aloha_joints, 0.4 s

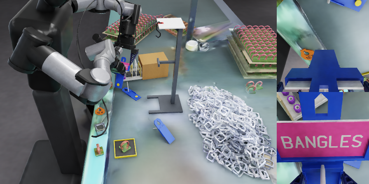R joints -67 -37 68 -123 -45 67 -55, 299 95 181, 25 56 -79, 91 -41 0, 44. L joints -62 67 -47 -107 103 84 -28, 317 134 234, -16 -32 -94, 91 -41 -1, 94. Camera 384 -1032 962, 1 78 -63, 100 -2 -1
[-1.083, 1.165, -0.814, -1.861, 1.791, 1.465, -0.491, 0.91, -1.163, -0.643, 1.183, -2.155, -0.792, 1.162, -0.967, 0.42]

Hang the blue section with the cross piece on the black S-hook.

[-1.122, 1.197, -0.781, -1.841, 1.849, 1.517, -0.482, 0.90, -1.163, -0.643, 1.183, -2.155, -0.792, 1.163, -0.967, 0.30]
